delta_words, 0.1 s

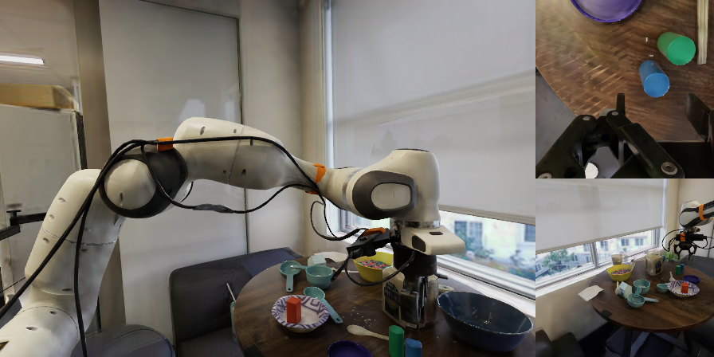R 282 338 493, 2 100 -2, 63 1 78, 59. Camera 439, 0 7 100, 100 3 0

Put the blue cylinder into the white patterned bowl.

R up 2 away 8 tipaway 2 ccw 1 tipleft 1 close 1
